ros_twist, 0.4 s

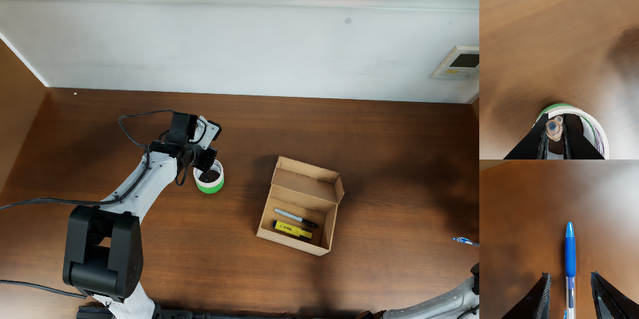R 237 -682 45, -6 -33 -94, -97 24 -3, 35. L 450 139 111, 46 -29 -84, -45 -89 6, 12. Camera 69 33 848, 45 2 -89, 5 -100 0

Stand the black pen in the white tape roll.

right_twist: {linear: {x: -0.002, y: -0.005, z: -0.041}, angular: {x: 0.01, y: 0.00, z: 0.00}}
right_gripper: {position: 0.034}
left_twist: {linear: {x: 0.000, y: 0.000, z: 0.000}, angular: {x: 0.00, y: 0.00, z: 0.00}}
left_gripper: {position: 0.010}
